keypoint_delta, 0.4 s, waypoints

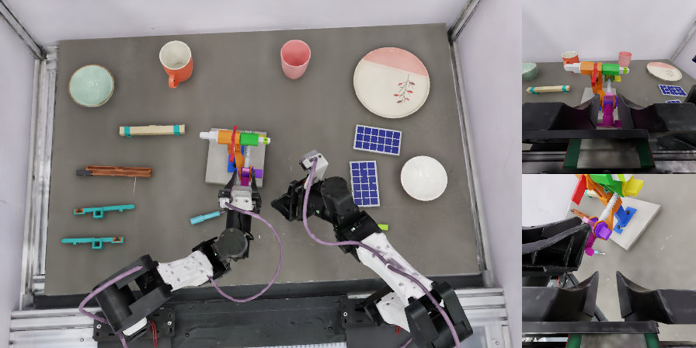R 44 1310 288, -74 47 48, 67 54 50, 34. L -43 1269 336, 8 -3 100, 100 -5 -8, 36. Camera 1441, 0 97 26, 100 0 0

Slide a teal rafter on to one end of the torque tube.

R500500500497497498503502503 L470491459487536502478531494
